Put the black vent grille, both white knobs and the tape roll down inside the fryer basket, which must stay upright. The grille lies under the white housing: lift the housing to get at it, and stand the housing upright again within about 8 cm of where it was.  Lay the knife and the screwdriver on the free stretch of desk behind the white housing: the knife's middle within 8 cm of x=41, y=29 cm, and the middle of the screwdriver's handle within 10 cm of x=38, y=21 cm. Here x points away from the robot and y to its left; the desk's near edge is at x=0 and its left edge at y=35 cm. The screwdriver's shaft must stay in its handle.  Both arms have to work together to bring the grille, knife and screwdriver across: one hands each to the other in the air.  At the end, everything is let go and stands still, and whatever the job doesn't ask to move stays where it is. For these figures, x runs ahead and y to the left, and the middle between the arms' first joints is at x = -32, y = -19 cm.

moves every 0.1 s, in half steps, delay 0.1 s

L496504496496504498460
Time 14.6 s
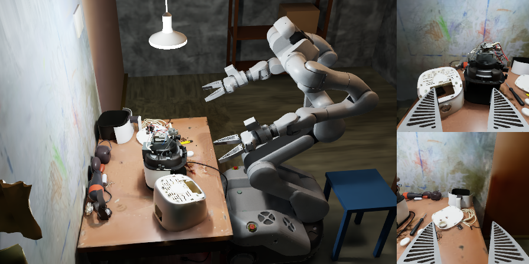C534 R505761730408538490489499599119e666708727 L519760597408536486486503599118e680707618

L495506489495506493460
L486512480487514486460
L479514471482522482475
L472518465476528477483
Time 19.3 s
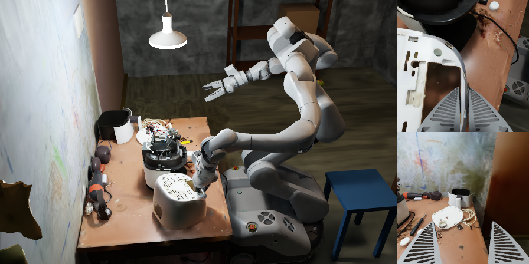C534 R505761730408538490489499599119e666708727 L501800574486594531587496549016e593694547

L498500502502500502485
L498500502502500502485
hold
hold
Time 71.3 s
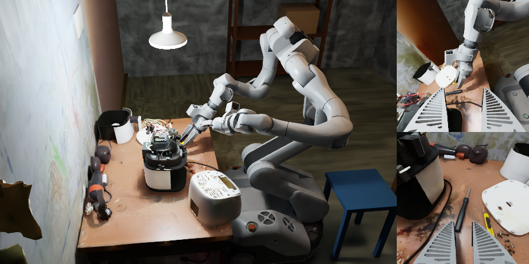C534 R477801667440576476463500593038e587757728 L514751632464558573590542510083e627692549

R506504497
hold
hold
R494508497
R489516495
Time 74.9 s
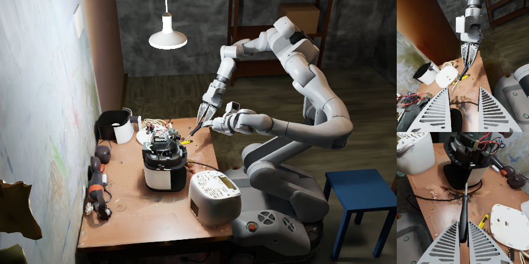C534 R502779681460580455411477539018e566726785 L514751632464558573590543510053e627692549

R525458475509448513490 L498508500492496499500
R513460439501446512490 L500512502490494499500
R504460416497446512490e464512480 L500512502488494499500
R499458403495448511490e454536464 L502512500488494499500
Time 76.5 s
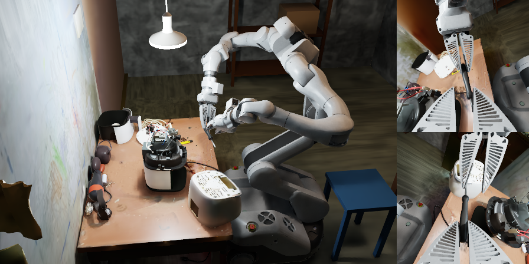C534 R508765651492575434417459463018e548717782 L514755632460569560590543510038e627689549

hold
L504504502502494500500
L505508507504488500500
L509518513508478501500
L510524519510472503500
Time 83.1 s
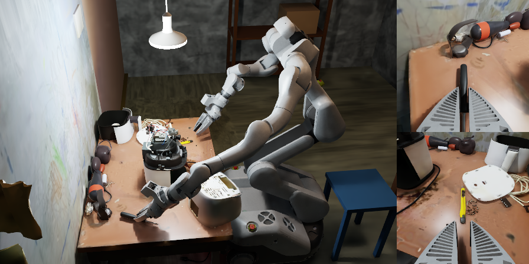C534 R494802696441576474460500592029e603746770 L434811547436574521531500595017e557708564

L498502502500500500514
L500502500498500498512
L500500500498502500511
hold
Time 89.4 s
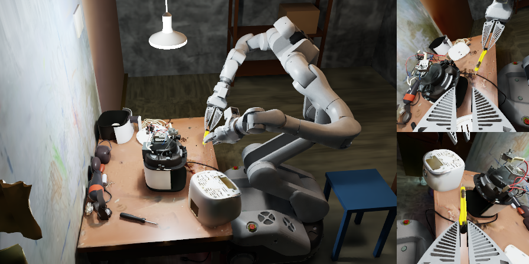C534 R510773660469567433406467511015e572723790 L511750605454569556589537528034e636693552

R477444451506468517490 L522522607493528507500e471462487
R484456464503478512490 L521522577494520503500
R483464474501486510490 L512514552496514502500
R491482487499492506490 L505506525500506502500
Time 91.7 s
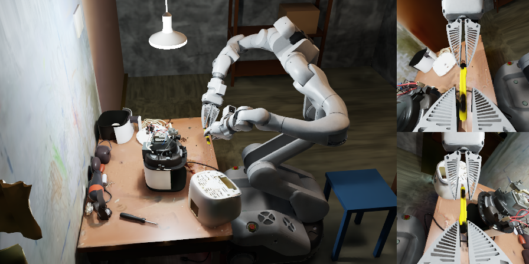C534 R508764651477567429410458489015e559723785 L511764632461569561590542511034e622687548

L493498495498498502465
L494500495498498500484
L496500496500498500486
L496500496500498500486
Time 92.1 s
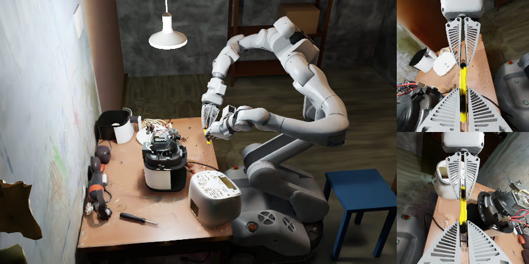C534 R507764651477567429410458489015e559723785 L510764632460569560590543510015e622688548

L498500496500498500486
L498500496
L496500496
L496500496
L498500496
L498502496
L498502496
L498500498
hold
R502502500500502500518 L498502496
R502502500500502500518 L498502496
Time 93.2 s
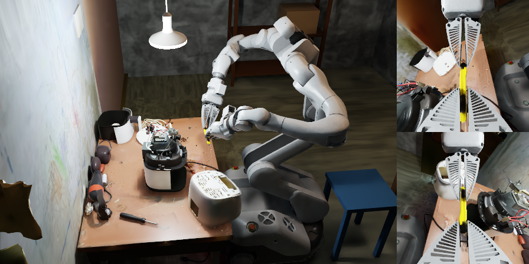C534 R507764651477567429410457489015e559723785 L510764632460569560590543511015e622688548

R502502500500500498516
hold
hold
hold
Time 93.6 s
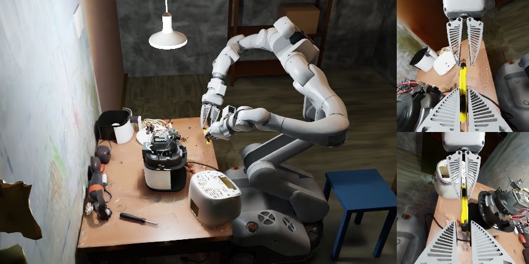C534 R508765651477567430410458489030e559723785 L510764631459569560590543511015e622688548

hold
R500492504
R501488510
R507482523 L501498490
R514476534 L500498480
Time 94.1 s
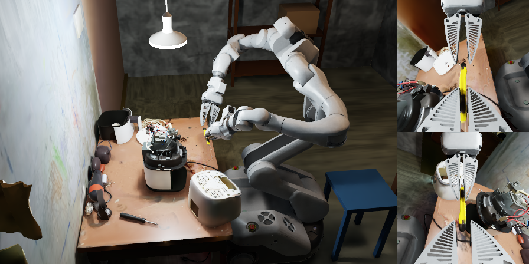C534 R507762652477567429410458490030e559721786 L510764631459569559590543511015e623689548

R517476540 L500498452502492498490
R519480541e533466532 L499496425504486496490e545532513
R516490532e530486518 L494494397509476495490e556536519
R524508519 L484486379511468495490
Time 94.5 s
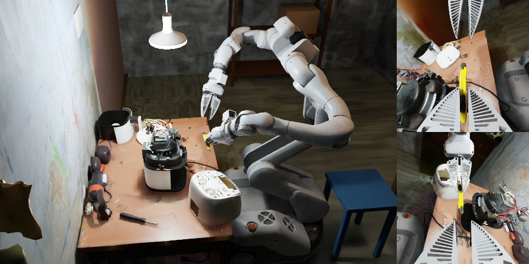C534 R508754659475566429411456490030e563714792 L509764619456569557589541518015e629692550

R517510510 L482486373511462493490
R509508505 L484488373513460491490
R506506503e507528489 L485490371513460491490
R504504500e506536485 L485490369513460491490
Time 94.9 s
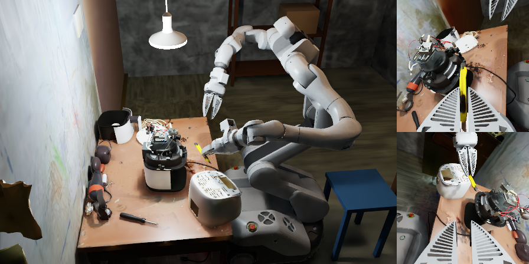C534 R510754660477567429410457489030e566713793 L505761593445568549583536543015e637695553

R506506499 L480488373513458493490
R502504500 L478488375513458493490
R502504502 L460500389513460493490e481492492
Re505524489 L445512401513460493490e462492483
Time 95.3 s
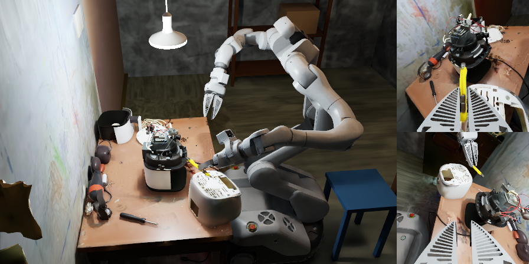C534 R511755660477567429410458489030e567717792 L501759567436567537568528568015e639696553

Re506528487 L424534427511462491490
L406546443511460493490
L391548453511462495490
L385546452509462495490
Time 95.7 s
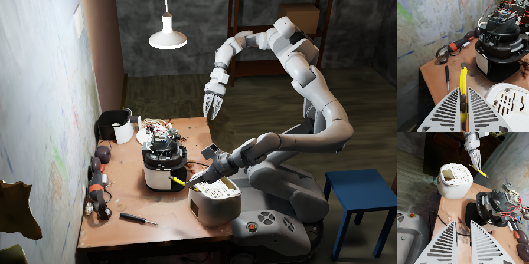C534 R511755660478567429410458489030e567719791 L486770552431569524547517587015e627696550

L398526458506468499490
Re503518490 L416504464504476500490
Re503520490 L429504474504480500490
L433504472504480500490e443530504
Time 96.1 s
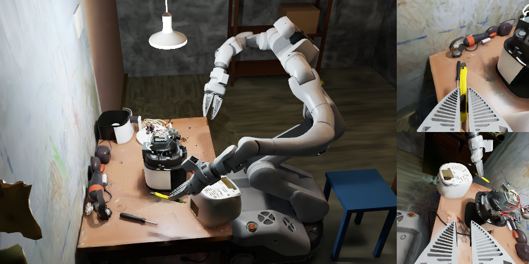C534 R511755660477567429410458489030e568721790 L470780546431571513528511595015e610699548

L409518465506472501490e420550509
L386534459510462499490
L374528459512462499490
L373526463512464501490
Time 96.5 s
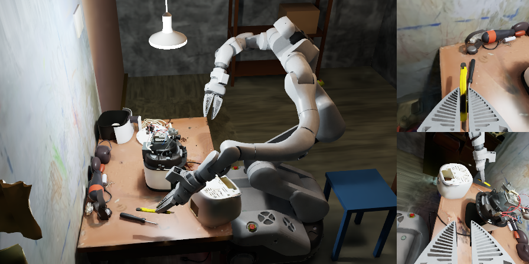C534 R511755660477567429410458489030e568721789 L456792538433574501508506600015e593707550

L393536471508472501490
L411548486508480501490
Re503512492 L436548495506488505490
Re503512492 L454546501504496504490
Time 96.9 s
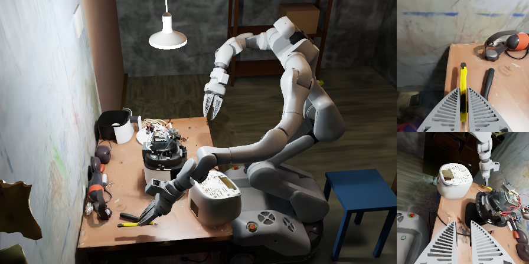C534 R511755660477567429410458489030e568722789 L439803532434575492490501599015e572713558

L473540505
L479526504
L486512502
L492504503
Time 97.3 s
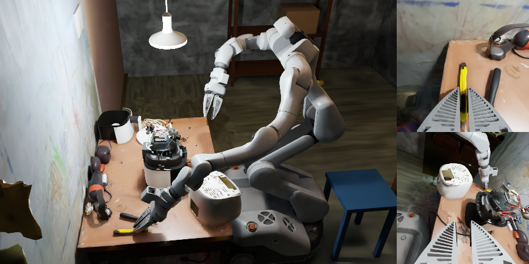C534 R511755660477567429410458489030e568723789 L435812532434575492488500599015e565714562

L494496503500500502514
L496496504500500502512
L496496504500500502511
L496498504
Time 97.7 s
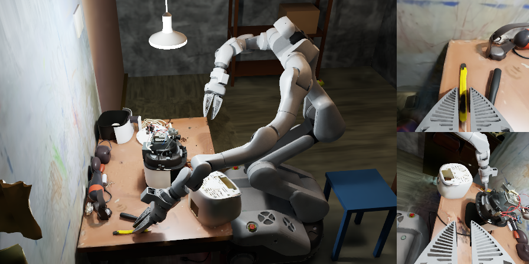C534 R511755660477567429410458489030e568723788 L434812532434574492488500599024e565715562

L496496504
L496498502
hold
hold
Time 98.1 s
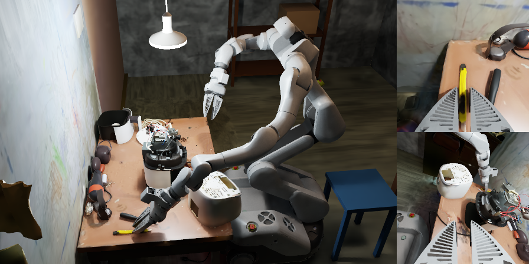C534 R511755660477567429410458489030e568723788 L434812532433574492488500599024e565715562

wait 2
L502488502
L506480503
L518460498
L529444497498502496500
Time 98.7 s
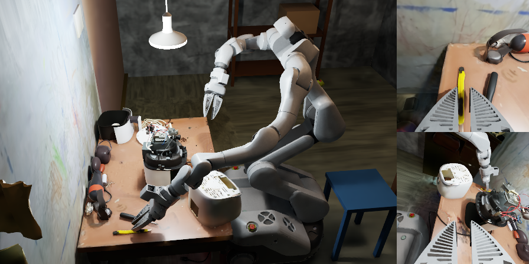C534 R511755660477567429410458489030e568723788 L433808533432573493489500599024e567714561

L548432504496508496500
L565426512497512494500
L592438521495518489525
L609446529493524487525
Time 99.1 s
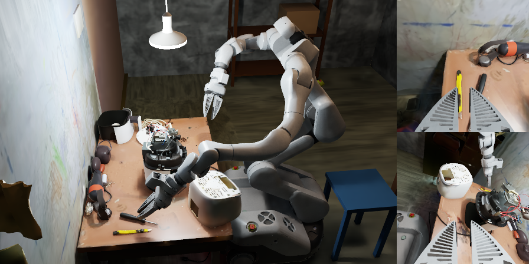C534 R511755660477567429410458489030e568723788 L442792536433574496495500600030e578710555

L623452534493530487514
L629456537494532485500
L633460537492532483500
L632462539492532483500
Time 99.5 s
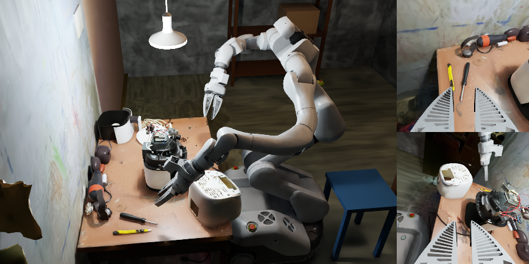C534 R511755660477567429410458489030e568723788 L462778544438578507515503599048e595699548

L611482533494526485500e565454495
L591504529496520485500e546484499
L578502523497516488500
L574492525497516490500
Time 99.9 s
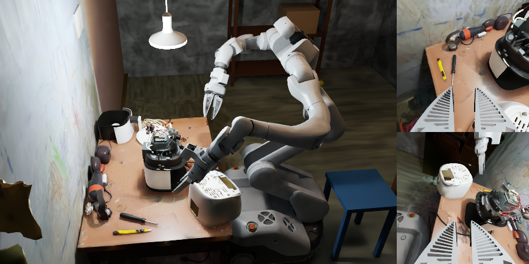C534 R511755660477567429410458489030e568723788 L480770550444582515532505595048e608690546

L597480533495522487500
L618468542494528485500
L631472547494530481500
L633474548496530481500
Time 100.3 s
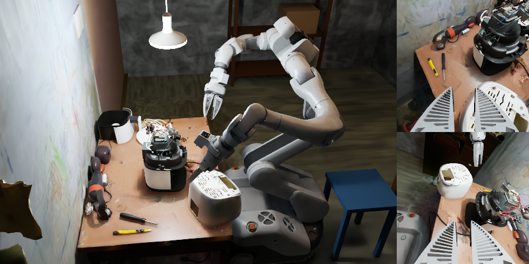C534 R511755660477567429410458489030e568723788 L496759557451585520548506588048e619686547

L630472545496530483500
L625470547496532483500
L614496541496532485500e557458513
L603522536496532485500e553444514
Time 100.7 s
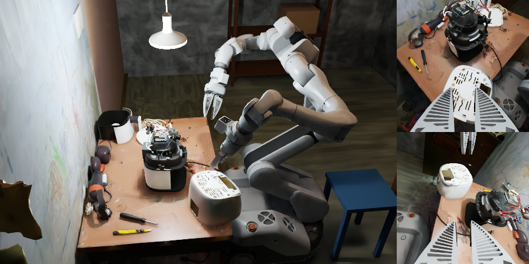C534 R511755660477567429410458489030e568723788 L520750565464589527566504575048e631681549

L595572533496532483500
L581604530496532483500
L560604519495528487500
L545592513495524491500e492470497
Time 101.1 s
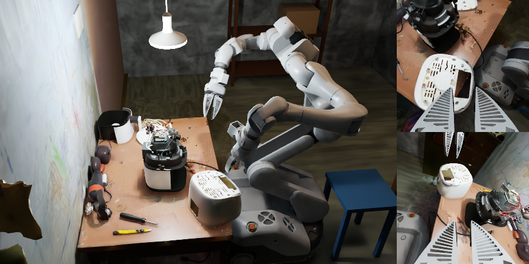C534 R511755660477567429410458489030e568723788 L536764572479593531581499559048e637675551

L532566506496516496500e488462497
L531550508499512494500
L518526504500506496500
L504510500
